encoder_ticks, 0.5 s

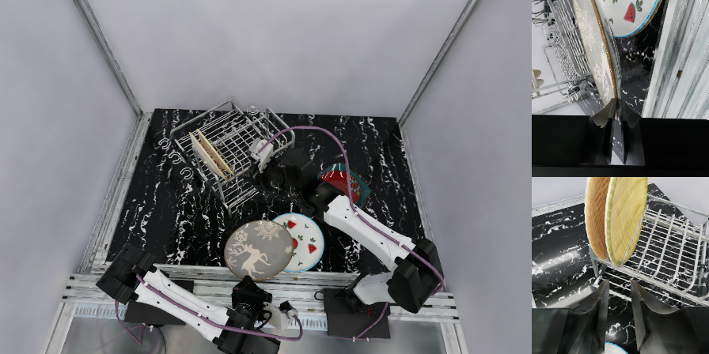R joints 44 81 66 -2 -16 -10, 288 41 286, 47 84 -28, 88 -46 10, 22. L joints -113 97 68 -65 -52 -20, 21 24 147, 75 -28 -60, -64 -5 -77, 5. Camera -144 -25 994, 51 2 -86, 5 -100 1
2551,2972,2801,2029,1863,1929,22,758,3152,2826,1311,1451,1822,5

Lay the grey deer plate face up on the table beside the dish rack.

2531,2867,2709,1899,1951,1781,17,745,3114,2705,1159,1557,1542,0
